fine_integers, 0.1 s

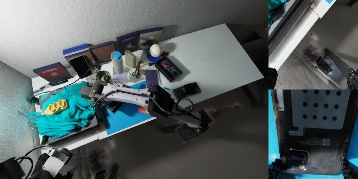R 354 4 19, -3 -8 -100, -96 -29 5, 74. L 212 275 189, 14 -31 -94, -91 -42 0, 85. Camera 147 -1 768, 27 -19 -94, -56 -83 1
35418,397,1925,24568,-18194,345,7352,21167,27466,18924,24649,-15734,4307,8539

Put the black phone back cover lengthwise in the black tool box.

31638,-528,7118,25853,-17140,527,6928,21167,27462,18926,24666,-15725,4289,8530
